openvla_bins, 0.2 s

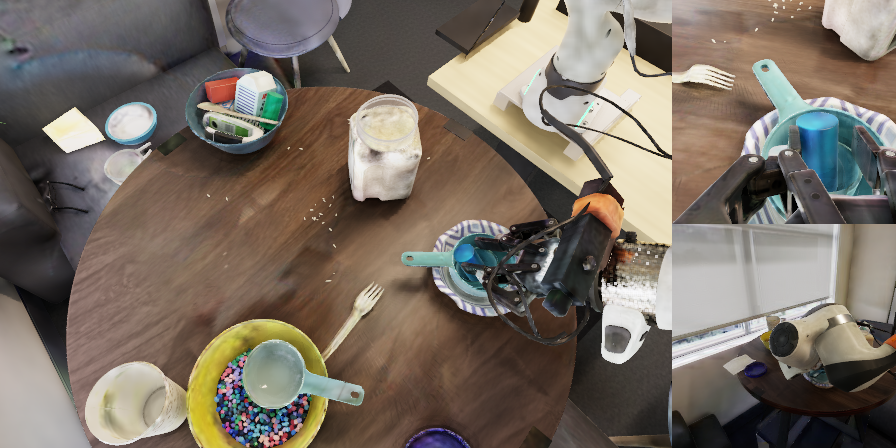R 200 46 608, -65 -8 76, 53 -76 37, 41. Camera 626, -1 -46 -89

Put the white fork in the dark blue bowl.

134 124 108 126 130 132 116
